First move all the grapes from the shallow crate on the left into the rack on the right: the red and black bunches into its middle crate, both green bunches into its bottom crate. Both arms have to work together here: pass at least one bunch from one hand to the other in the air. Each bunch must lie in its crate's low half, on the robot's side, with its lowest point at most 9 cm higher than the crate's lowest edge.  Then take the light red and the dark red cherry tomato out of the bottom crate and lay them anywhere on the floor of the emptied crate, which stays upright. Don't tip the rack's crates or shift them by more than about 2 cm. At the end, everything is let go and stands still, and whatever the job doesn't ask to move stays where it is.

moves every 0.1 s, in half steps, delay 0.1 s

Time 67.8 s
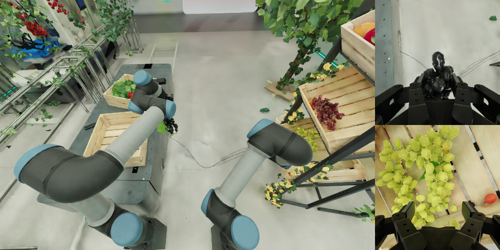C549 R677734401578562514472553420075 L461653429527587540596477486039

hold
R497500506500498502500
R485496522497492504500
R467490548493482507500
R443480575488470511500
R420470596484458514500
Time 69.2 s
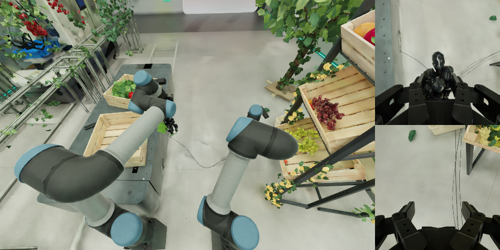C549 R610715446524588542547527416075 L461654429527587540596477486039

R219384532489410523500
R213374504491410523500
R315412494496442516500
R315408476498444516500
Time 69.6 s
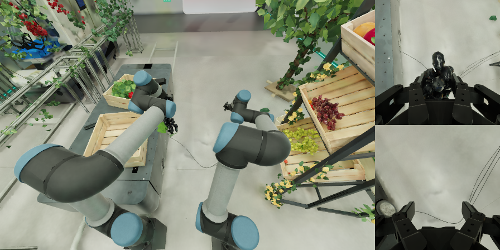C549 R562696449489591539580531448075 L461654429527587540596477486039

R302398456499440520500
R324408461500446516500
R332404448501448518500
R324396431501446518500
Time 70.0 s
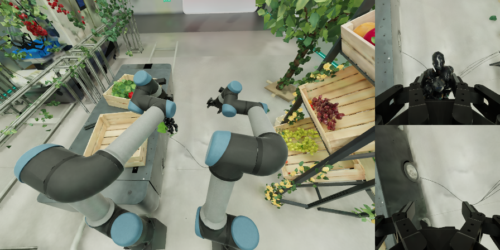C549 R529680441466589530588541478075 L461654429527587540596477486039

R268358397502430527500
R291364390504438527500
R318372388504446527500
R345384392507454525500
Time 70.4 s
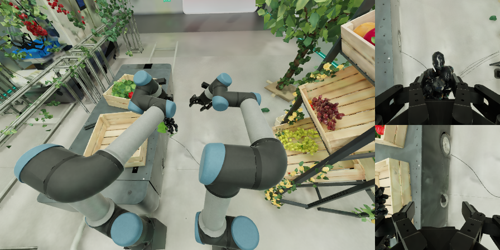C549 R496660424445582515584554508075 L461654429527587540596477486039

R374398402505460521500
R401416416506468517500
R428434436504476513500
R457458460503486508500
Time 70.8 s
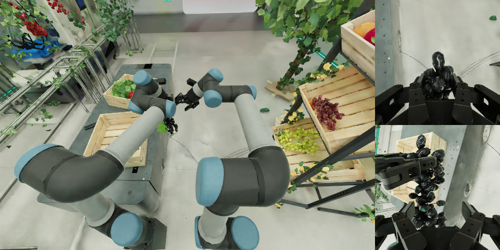C549 R476645409434575504573563526075 L461654429527587540596477486039

R482476481501494504500
R495490493
R498494498
R498494498
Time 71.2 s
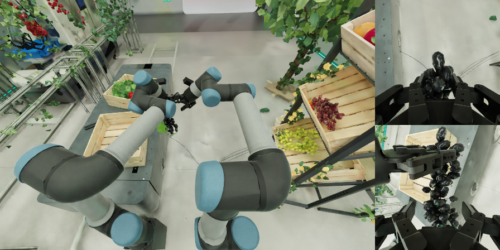C549 R474643407433574503571564528075 L461654429527587540596477486039

R498494498
R498494498
R498496498
hold
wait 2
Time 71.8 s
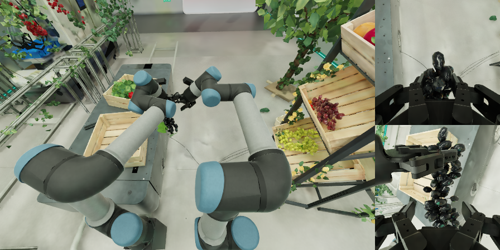C549 R474642406432574503571564528075 L461654429527587540596477486039

hold
R492510503
R471538506502500498500
R444570510
R424594508504500499500
R425592504
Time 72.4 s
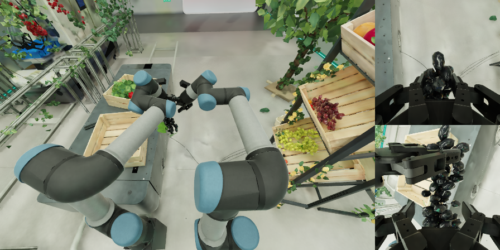C549 R466651408433574504572563530075 L461654429527587540596477486039

R446572499
R476538499
R494518499
R500510500
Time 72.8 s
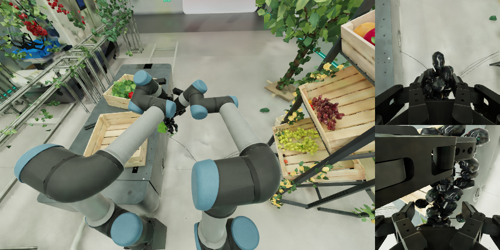C549 R459659408433574505572563530075 L461654429527587540596477486039

R500508500
R502508500
R502508500
R502506500
R502504500
hold
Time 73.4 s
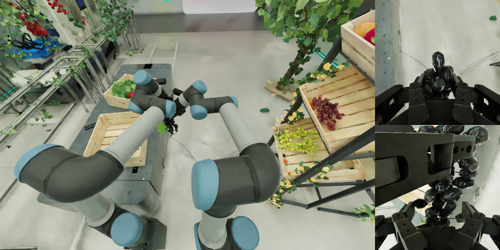C549 R459660407433574505572563530075 L461654429527587540596477486039

hold
R500504500500500500460
R498504502500500500460
R498502502500500500460
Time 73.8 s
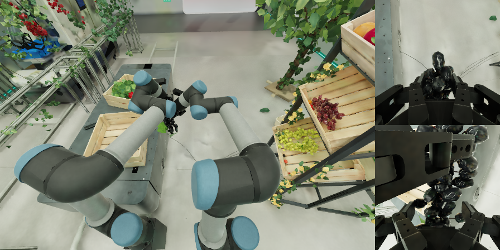C549 R459660408433574505572563530060 L461654429527587540596477486039

R498500500500500500460
R498498500500498500460
R498498500500498500460
R498498500500500500461
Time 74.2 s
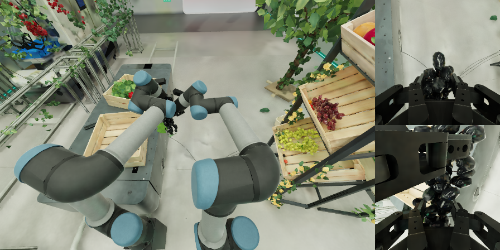C549 R459661408433574504572563530039 L460654429527588540596477486039

R496498499502500500461 L504498499
R498498500
R498496498
R496496497 L504500499
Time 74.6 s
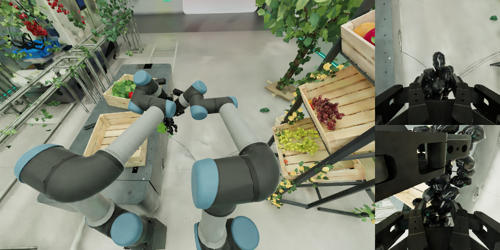C549 R459661408433574505572563530038 L460654429527588540596477486039

R496496497 L504500499
R496496497
R496496497
R496496497
R496496497 L502498498500500500540
R496496497 L503496496500500500540
R496496497 L503496496500500500540
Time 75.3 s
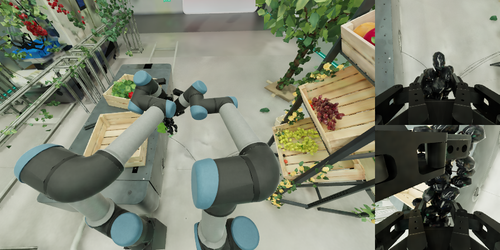C549 R459661408433574505572563530038 L460654429527588540596477486046

R498496498 L502498498500500500539
L500498498500500500527
L500498498500500500514
hold
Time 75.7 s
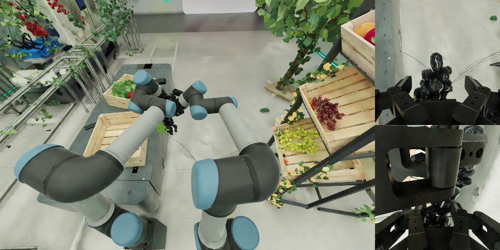C549 R459661408433574505572563531038 L461653429527588540596477486084

hold
hold
L486460484
L462386450
L451354435
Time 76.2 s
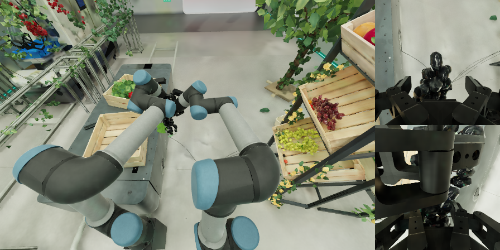C549 R459660407433574505572563531038 L457642424527588540596477486084

L466400455
L486466486
hold
hold
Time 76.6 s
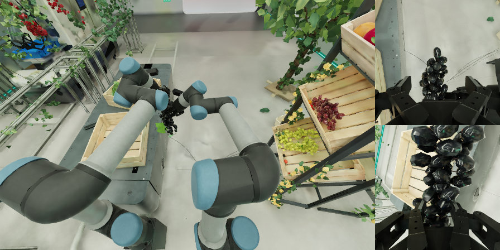C549 R459660408433574505572563531038 L454634420527588540596477486084

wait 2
R504500503
R513500506502498498490
R526502514507496493490
R544502520514494488490
R561502527518492484490
R579500529521488481490
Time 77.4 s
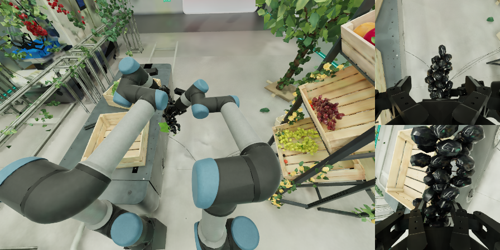C549 R466661410437578508574556537038 L454634420527588540596477486084

R592500533521486477490
R606498535524484473490
R618496535524482471490
R631494532525478467490
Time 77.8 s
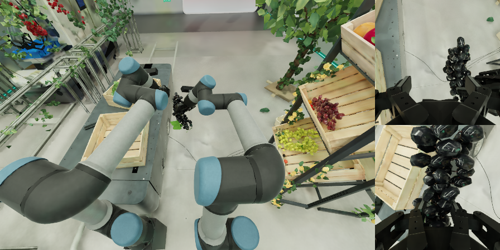C549 R484661416449585514577538551038 L454634420527588540596477486084

R644490528523476463490
R654486523522472461490
R663482517518470458490
R668480511514468456490
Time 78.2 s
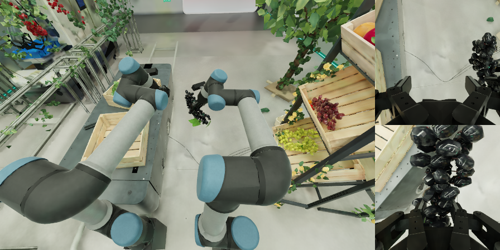C549 R514658421470594519572509569038 L454634420527588540596477486084

R673476502510468455490
R674470494506466454490
R678466484502464454490
R677462474498464453490
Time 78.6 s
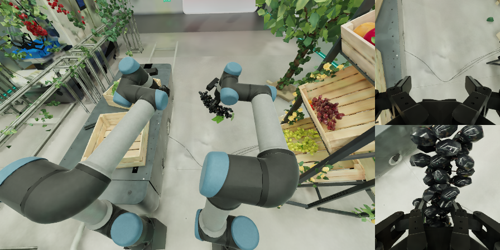C549 R542654420491598519557490581037 L454634420527588540596477486084

R676458466494464455490
R670454457490466458490
R664450452485466460490
R655448445481468461490
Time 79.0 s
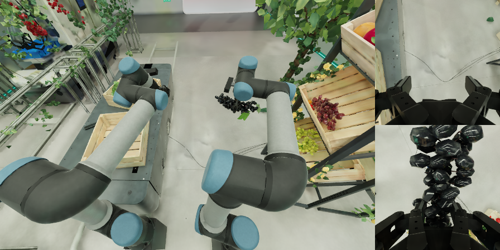C549 R572647413513598514534483592037 L454634420527588540596477486084

R648446440477468464490
R636446436474470468490
R626446435474472472490
R614448435475474474490
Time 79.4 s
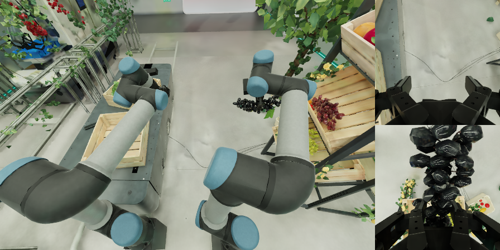C549 R597637401532595503512493599037 L454634420527588540596477486084

R602450437475478476490
R589454440476480481490
R576458446478484483490
R563464452480486487490
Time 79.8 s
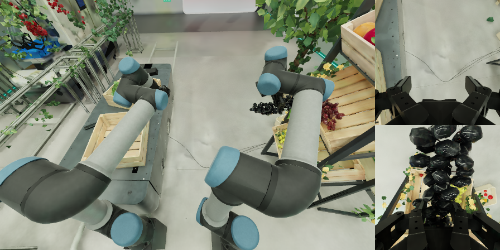C549 R614629390543590494499507600037 L454634420527588540596477486084

R550468462483490490490
R536476471487492494490
R523484483492496497490
R509492493
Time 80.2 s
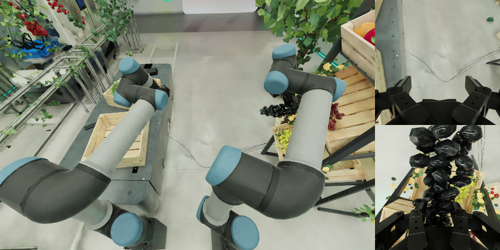C549 R621625385548587489494516599037 L454634420527588540596477486084

R504496499
hold
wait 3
R525496495503500496490
R586486480509500493490
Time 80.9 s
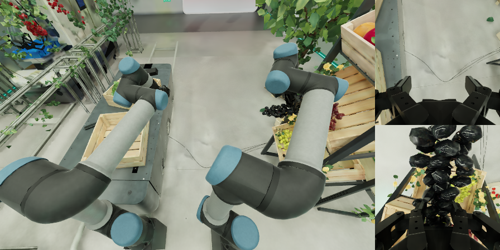C549 R622624384548587489494516599037 L454634420527588540596477486084

R663468448514498488490
R719450409517498480490
R727440380514498474490
R697440374508500471490
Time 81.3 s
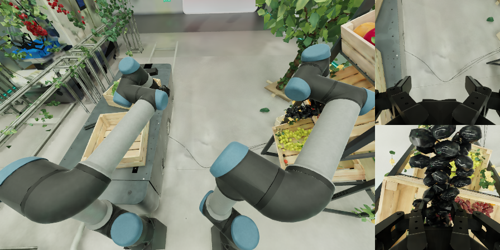C549 R656616371558581497495507600037 L454634420527588540596477486084

R631456403503500478490
R559480450501500490490
R514496486
hold
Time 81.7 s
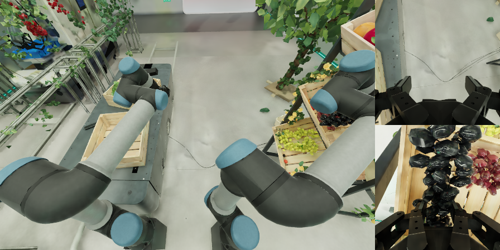C549 R672611359565576499495506600037 L454634420527588540596477486084

hold
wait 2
R540544502500506500490
R613628500502516500490
R640666493502520502490
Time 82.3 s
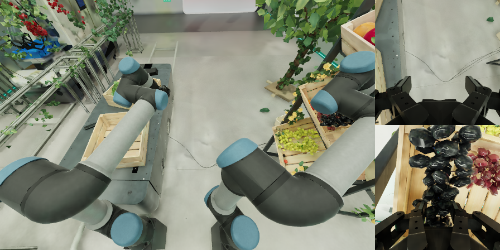C549 R683623359565576496500505600038 L454634420527588540596477486084

R594616493502514502490
R529542496500504502462
R502506500500500500462
R502506500500500500462
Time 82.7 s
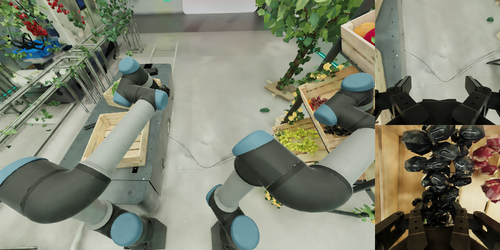C549 R691632358564576494504505600038 L454634420527588540596477486084

R500504500
R500504500
hold
hold
R500502500500500500533
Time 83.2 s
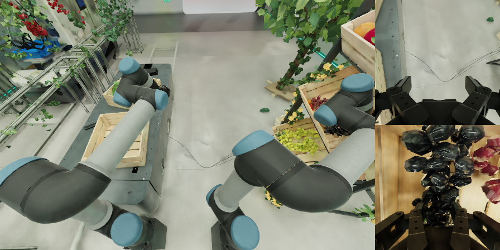C549 R691632358564576494504505600037 L454634420527588540596477486084

R498500500500500500533
R498500500500500500533
R498500500498500502527
R498500502500500500514
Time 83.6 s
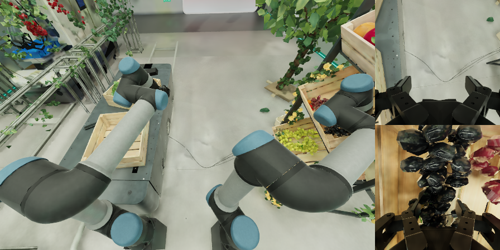C549 R691633358564576493504505600069 L454634420527588540596477486084

R500498502
hold
hold
hold
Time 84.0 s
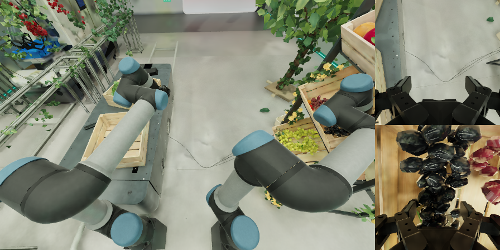C549 R691633358564576494504505600070 L454634420527588540596477486084

hold
R475468505
R426410510
R404384509
R433418505
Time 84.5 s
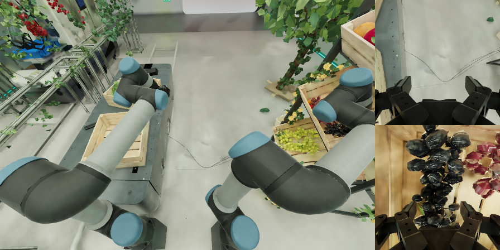C549 R679619359564576493504505600070 L454634420527588540596477486084

R478472499
hold
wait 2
L471506488497498504500
L393524453492496511500
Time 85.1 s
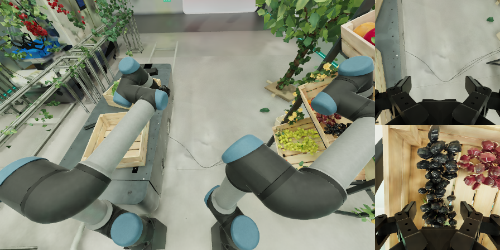C549 R678617359564576494504505600070 L453634420526588540596477486084

L291550392485492522500
L212574319476490529500
L296554359481492520500
L299564317475494519500
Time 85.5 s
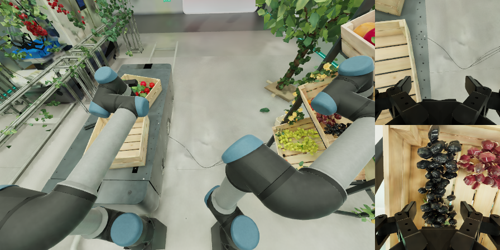C549 R678617359564576494504505600070 L412645396511595530599490493084

L302580267469494518500
L326570288471494516500
L368568284472494510500
L399570280471496504500
